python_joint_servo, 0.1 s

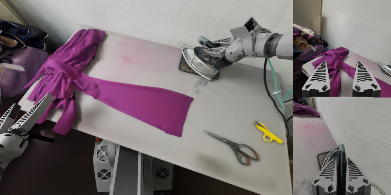R joints -58 -64 -9 -97 18 -35 42, 511 -386 121, 66 28 -69, 64 -69 34, 37. L joints 141 -18 -10 -168 -17 30 -11, 215 267 196, 94 1 -35, 12 -95 29, 119. Base. Camera 75 -72 552, 39 -2 -92, -2 -100 2
right.servo_j([-1.005, -1.111, -0.151, -1.686, 0.322, -0.606, 0.739])
right.gripper.move(0.037)
left.servo_j([2.468, -0.306, -0.178, -2.933, -0.295, 0.525, -0.197])
left.gripper.move(0.119)
base.move(0.000, 0.000, 0.000)

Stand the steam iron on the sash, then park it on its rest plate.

right.servo_j([-1.003, -1.111, -0.147, -1.686, 0.321, -0.598, 0.734])
right.gripper.move(0.061)
